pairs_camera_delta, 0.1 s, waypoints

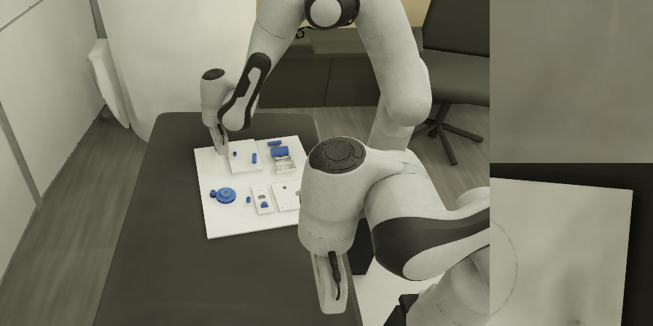R -96 -64 1319, -1 71 70, -28 -68 68, 30. L 135 193 679, 6 72 69, -3 -69 73, 77. Camera 919, 0 -71 -71

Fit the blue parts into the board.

R: position x=-1 y=-1 z=+1 rotation rx=+0.4 ry=+0.6 rz=+0.8 grip=+2
